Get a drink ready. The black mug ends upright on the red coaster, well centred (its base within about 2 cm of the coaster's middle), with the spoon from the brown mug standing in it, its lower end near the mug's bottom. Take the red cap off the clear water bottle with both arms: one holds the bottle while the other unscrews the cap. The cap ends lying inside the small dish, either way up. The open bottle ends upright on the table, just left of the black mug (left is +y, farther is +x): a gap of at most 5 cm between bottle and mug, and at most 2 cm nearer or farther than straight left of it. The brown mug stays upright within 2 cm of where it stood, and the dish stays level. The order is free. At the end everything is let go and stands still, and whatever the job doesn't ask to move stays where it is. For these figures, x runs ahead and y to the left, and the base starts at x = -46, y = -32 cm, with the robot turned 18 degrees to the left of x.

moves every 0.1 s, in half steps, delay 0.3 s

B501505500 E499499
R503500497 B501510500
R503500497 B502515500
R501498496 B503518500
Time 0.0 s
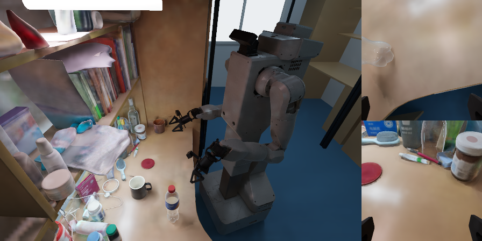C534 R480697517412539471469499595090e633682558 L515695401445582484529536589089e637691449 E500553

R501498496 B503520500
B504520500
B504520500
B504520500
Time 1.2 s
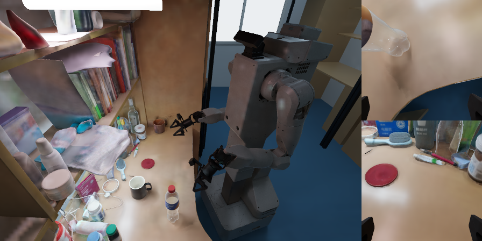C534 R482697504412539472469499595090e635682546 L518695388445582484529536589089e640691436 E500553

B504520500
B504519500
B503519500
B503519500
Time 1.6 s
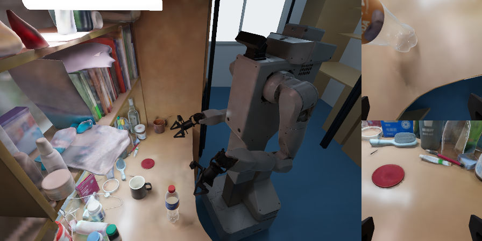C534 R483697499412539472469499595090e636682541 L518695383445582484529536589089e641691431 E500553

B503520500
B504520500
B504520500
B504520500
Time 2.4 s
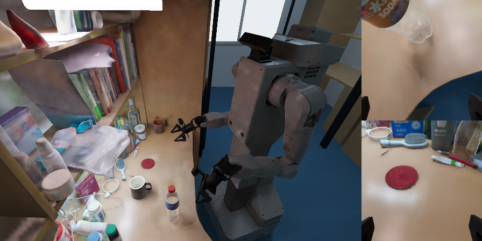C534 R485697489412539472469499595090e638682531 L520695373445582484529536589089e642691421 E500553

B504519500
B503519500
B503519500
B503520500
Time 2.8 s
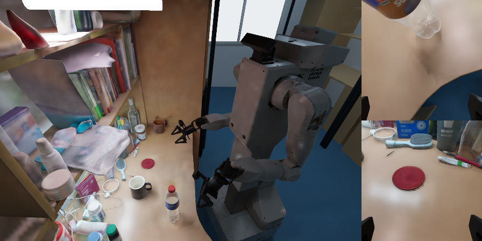C534 R486697484412539472469499595090e639682526 L521695368445582484529536589089e643691416 E500553

B504520500
B504520500
B504520500
B504520500
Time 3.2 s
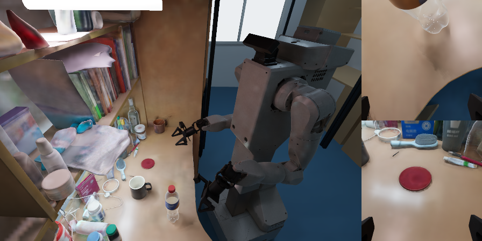C534 R487697479412539472469499595090e640682521 L522695364445582484529536589089e644691411 E500553

B504520500
B504520500
B504519500
B503519500
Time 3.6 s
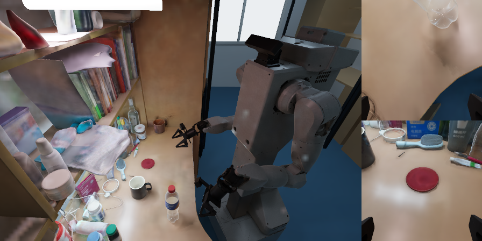C534 R488697474412539472469499595090e641682516 L523695358445582484529536589089e645691406 E500553

B503519500
B503519500
B504520500
B504520500
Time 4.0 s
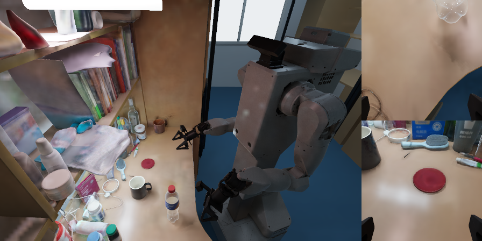C534 R488697469412539472469499595090e642682511 L524695354445582484529536589089e646691401 E500553

B504520500
B504520500
B504520500
B504520500
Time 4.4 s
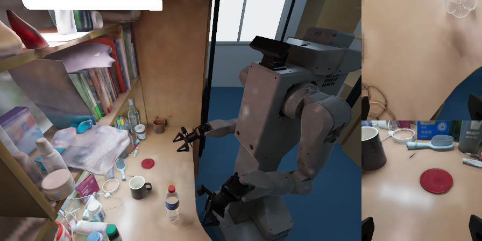C534 R489697464412539472469499595090e643682506 L525695349445582484529536589089e647691396 E500553

B504520500
B504520500
B503519500
B503519500
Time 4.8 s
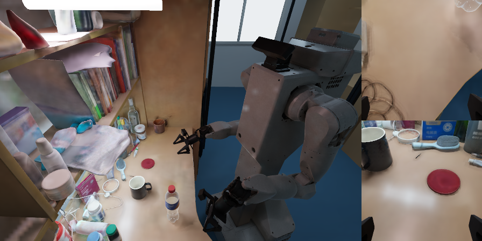C534 R490697459412539472469499595090e643682501 L526695344445582484529536589089e648691391 E500553

B503519500
B504519500
B504520500
B504520500
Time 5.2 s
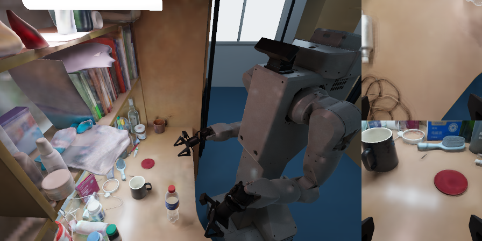C534 R491697454412539472469499595090e644682495 L527695338445582484529536589089e649691386 E500553

B504520500
B503515500
B502510500
B502505500
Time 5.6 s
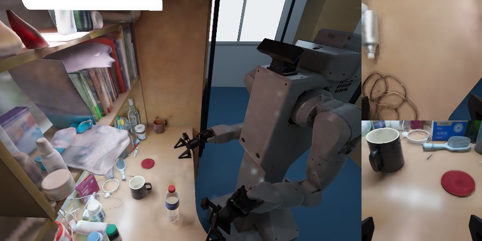C534 R492697450412539472469499595090e645682491 L527695334445582484529536589089e649691382 E500553

hold
hold
hold
R490506493498492499460
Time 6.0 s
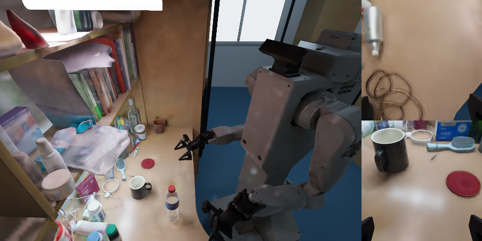C534 R493697447412539472469499595090e646682488 L528695331445582484529536589089e650691379 E500553

R480512485497484501460
R466518476497472501460
R455520477497466501471
R449520477495464503487
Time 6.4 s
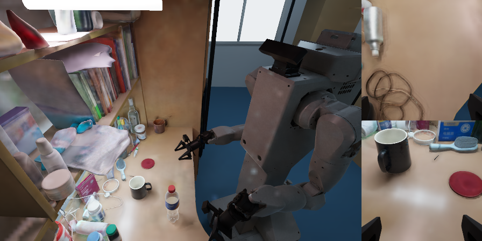C534 R492698445413539468466501594065e644683490 L528695331445582484529536589089e650691378 E500553

R447518476497466503500
R450520473497464503500
R448520473495464503500
R447520475495464503500
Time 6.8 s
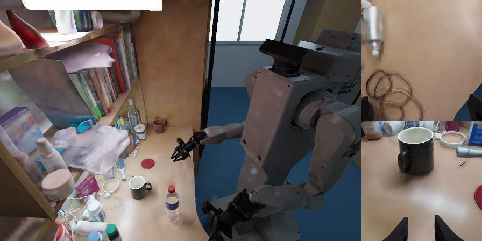C534 R485702439423537447445504583025e631685499 L528695331445582484529536589089e650691378 E500553

R447520476497466503500
R448518473497466503500
R447518475495466503500
R445518474495464503500
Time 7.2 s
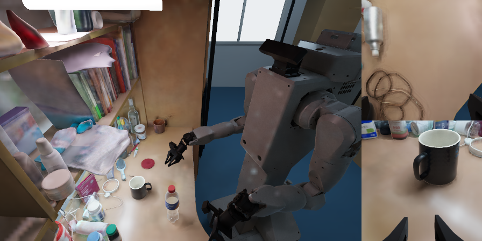C534 R476707433439534428425507566025e613686506 L528695331445582484529536589089e650691378 E500553

R446516478495468503500
R458506488497480501500
R465504491499484502500
R477508486497482501500
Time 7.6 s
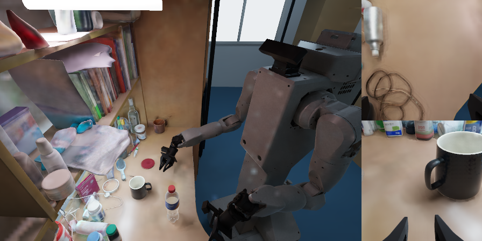C534 R467713426462530412410509542025e592686508 L528695331445582484529536589089e650691378 E500553

R476514488498484499500
R475504492497488501500
R480500496499490502500
R484500497499492502500
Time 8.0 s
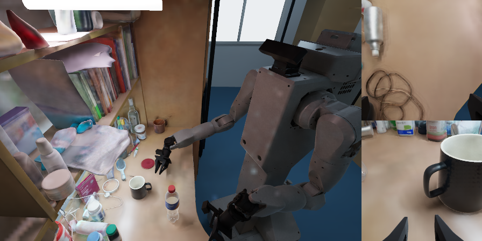C534 R463715423471529409406509532025e581684507 L528695331445582484529536589089e650691378 E500553

R487502496497492501500
R487506494498492499500
R486506491498490499500
R487500494499492502500
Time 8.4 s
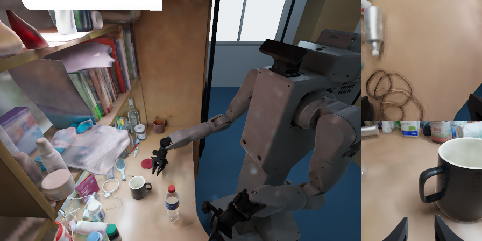C534 R460715422477527406404508526025e575683505 L528695331445582484529536589089e650691378 E500553

R490496497
R496498499
hold
hold
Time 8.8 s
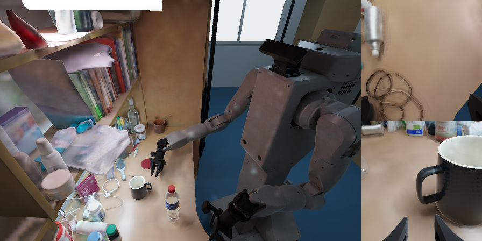C534 R458717421482527405403509521025e570682504 L528695331445582484529536589089e650691378 E500553

R500510475500496500500
R496518454500492500500
R494518446500492500500
R491502461
R493500470
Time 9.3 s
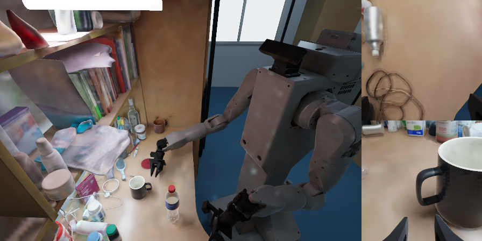C534 R458718419484527405402509519025e569682503 L528695331445582484529536589089e650691378 E500553

R493504475
R496508473
R498504472
R498502474498498499500
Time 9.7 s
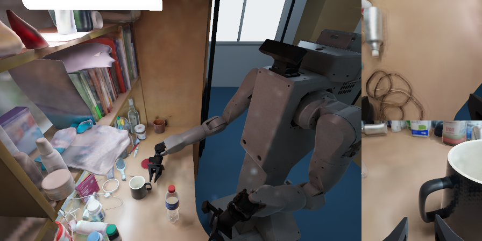C534 R457720412487526404402509516025e565683497 L528695331445582484529536589089e650691378 E500553

R496502480
R495502484
R495500482
R497502482
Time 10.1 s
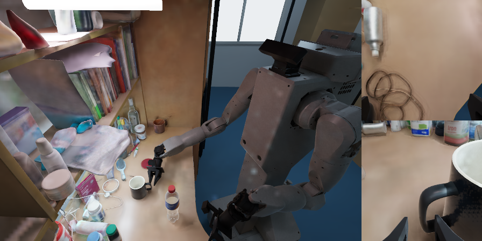C534 R457721408487526404402509516025e564683495 L528695331445582484529536589089e650691378 E500553

R498502487
R498500493
hold
hold
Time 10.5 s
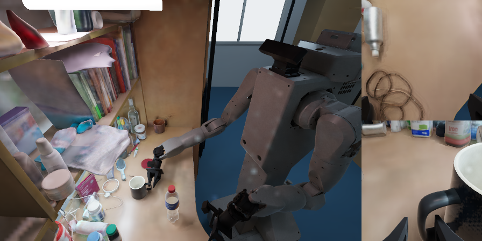C534 R456721406488526404402509515025e563683493 L528695331445582484529536589089e650691378 E500553

hold
R499498497500500500475
R499498497500500500475
R500498500500500500488
R501500498500500500492
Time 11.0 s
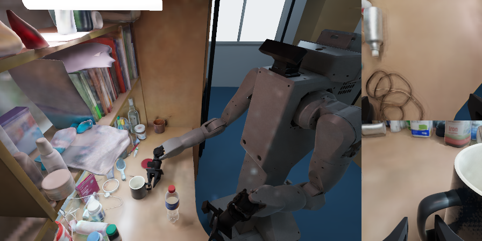C534 R456722405488526404402509515019e563683492 L528695331445582484529536589089e650691378 E500553

R500500500500500500492
R500500500500500500492
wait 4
R501470504
R499442508
R501444536499508502492
R495458568496518505492
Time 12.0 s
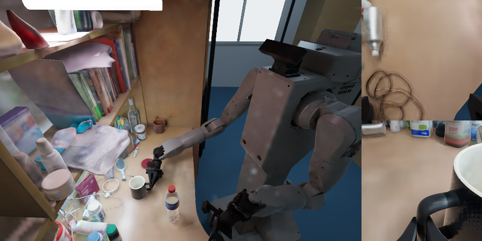C534 R456721405487527404402509516009e563683493 L528695331445582484529536589089e650691378 E500553

R494474582497522503492
R505494582500520500492
R510496573500518500492
R506490571497518503492
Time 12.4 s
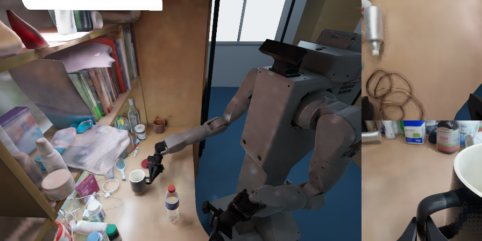C534 R456714412480527406403509523009e568684498 L528695331445582484528536589089e650691378 E500553

R503484575497518503492
R499486580497520503492
R501488576499520502492
R502490572499518502492
